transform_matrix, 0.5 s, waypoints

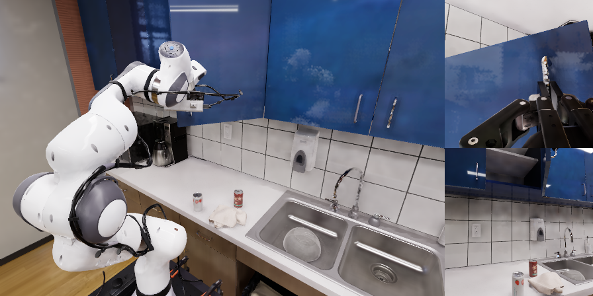R 374 145 664, 65 45 -62, -56 83 1, 8. Camera -327 -530 856, 75 55 -37, 59 -81 0
matrix: -0.515 -0.563 0.647 0.374 -0.343 0.827 0.446 0.145 -0.786 0.008 -0.619 0.664; gripper: 0.008

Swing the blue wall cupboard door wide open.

matrix: -0.456 -0.636 0.623 0.343 -0.370 0.772 0.518 0.051 -0.810 0.006 -0.587 0.667; gripper: 0.000
